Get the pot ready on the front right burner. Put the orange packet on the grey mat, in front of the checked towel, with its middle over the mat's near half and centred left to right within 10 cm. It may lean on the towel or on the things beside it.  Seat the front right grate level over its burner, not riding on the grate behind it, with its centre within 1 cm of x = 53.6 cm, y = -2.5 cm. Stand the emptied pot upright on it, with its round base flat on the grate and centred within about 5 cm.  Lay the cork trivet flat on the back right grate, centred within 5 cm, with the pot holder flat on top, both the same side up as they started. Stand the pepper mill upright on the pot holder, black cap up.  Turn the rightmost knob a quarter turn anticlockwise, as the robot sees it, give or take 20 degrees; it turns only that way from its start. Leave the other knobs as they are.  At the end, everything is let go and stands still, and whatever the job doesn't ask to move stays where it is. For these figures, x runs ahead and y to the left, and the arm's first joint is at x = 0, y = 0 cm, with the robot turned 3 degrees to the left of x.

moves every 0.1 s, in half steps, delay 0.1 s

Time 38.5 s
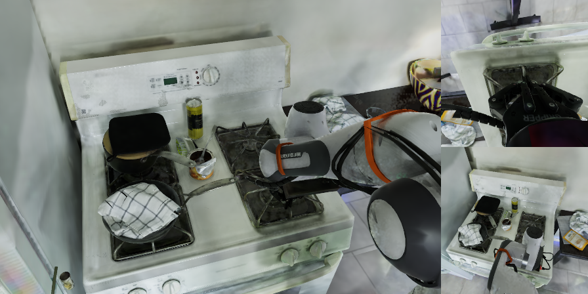C542 R552708422499600500402499481007e574584321

R499494496
R499494496
R499494496
R499494496
R499494496
R501494496
R501496496
R501496496
R501498496
R501498496
R503500495
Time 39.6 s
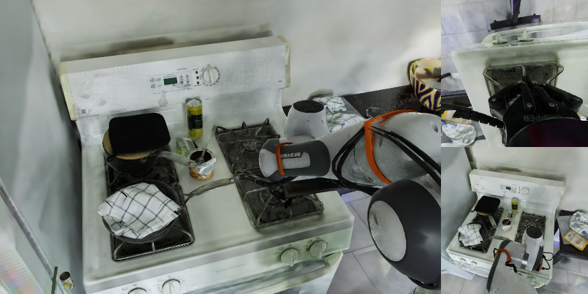C542 R551707422499600500402499481007e574584320

R503502495
R503502495
R503502495
R501502496499500498523
R501500496499500498523
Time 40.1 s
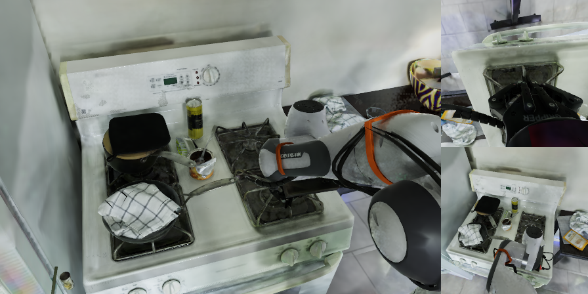C542 R551707422499600500402499481008e574584319

R501468497497500499522
R499438498498500501512
R489400510497502505500
R477370520497502511500
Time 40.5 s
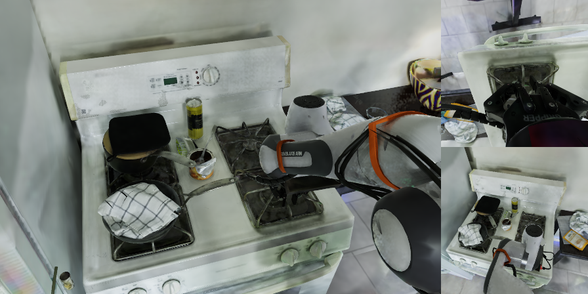C542 R552702421501600500402501480030e575584316

R433374545495506537505
R393388565494506559505
R362418585490506579509
R346440603489506588500
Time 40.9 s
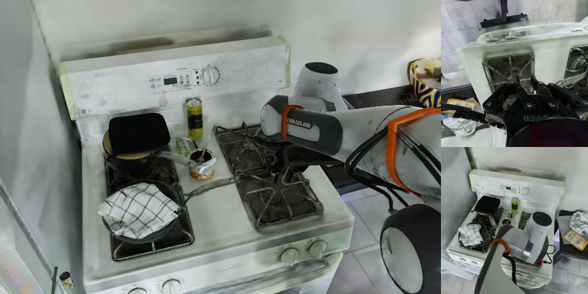C542 R542681425483599501403483485036e575583312

R338458616488506592508
R335466626488506592505
R334466630488506592508
R335464632489506594505
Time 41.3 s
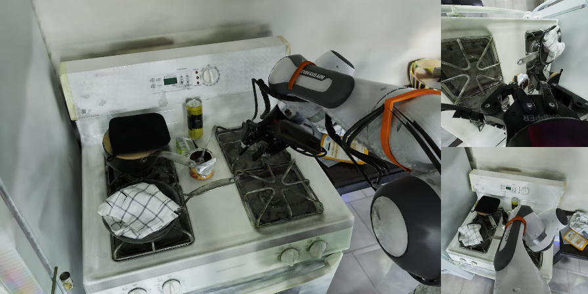C542 R517669436440580499421440491045e575585323

R335472632490508592508
R336482634491510589500
R340526628493508574500
R342564621495508561500
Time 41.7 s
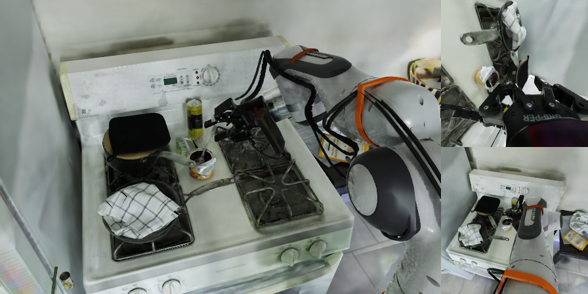C542 R495662448412548498452412497054e574589338

R369586606497506541500
R393594596499506530500
R438572581499508517500
R472550568501508508500
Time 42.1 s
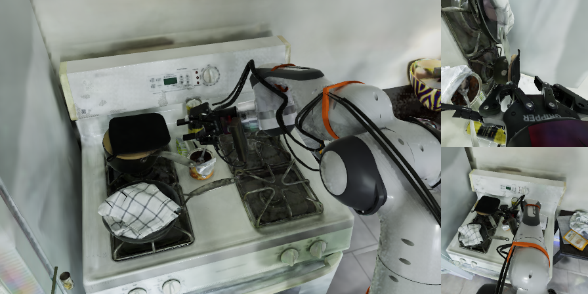C542 R471669458403523497477403500054e569600357

R493532557501510504500
R501522548503510501500
R503524541503510501500
R504530537501510502500
